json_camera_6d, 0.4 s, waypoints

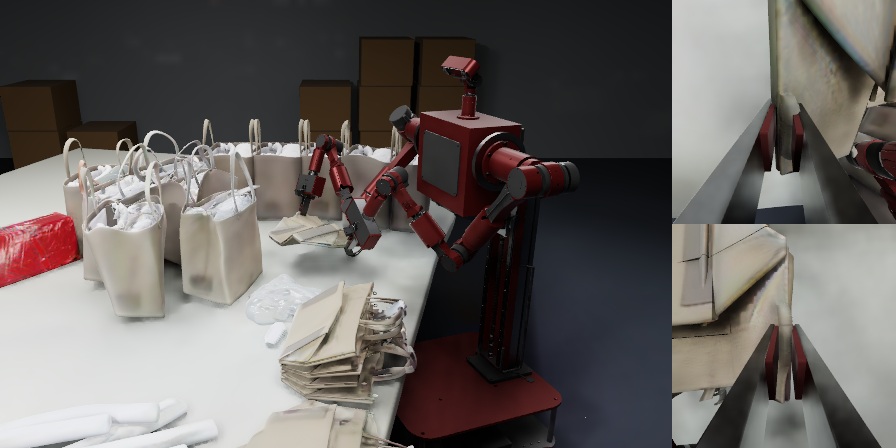R -129 -46 2312, -26 97 -2, -46 -11 88, 9. L 49 68 2005, -35 64 68, -33 -77 55, 10. Camera 900, 0 -94 -34
{"right": {"position": [-0.129, -0.046, 2.312], "rotation": [-0.849, -0.239, -0.471, -0.459, -0.109, 0.882], "gripper": 0.009}, "left": {"position": [0.049, 0.068, 2.005], "rotation": [-0.875, 0.036, -0.482, -0.333, -0.768, 0.547], "gripper": 0.010}}

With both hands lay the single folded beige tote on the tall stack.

{"right": {"position": [-0.067, -0.073, 2.199], "rotation": [-0.881, -0.336, -0.332, -0.352, -0.001, 0.936], "gripper": 0.000}, "left": {"position": [0.061, 0.049, 1.873], "rotation": [-0.924, -0.068, -0.376, -0.198, -0.756, 0.623], "gripper": 0.000}}
